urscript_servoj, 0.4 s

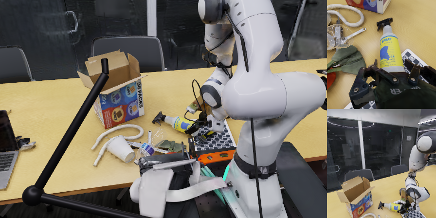R joints 4 51 -3 -125 132 143 5, 485 70 42, 44 45 -77, 72 -70 1, 88. Camera -510 338 922, 79 -11 -60, -13 -99 0
servoj([0.0737, 0.8865, -0.0602, -2.1786, 2.2969, 2.4972, 0.0936])
rq_move(0)

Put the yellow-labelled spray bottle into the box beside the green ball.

servoj([0.0867, 0.8881, -0.0639, -2.1754, 2.3099, 2.5182, 0.0613])
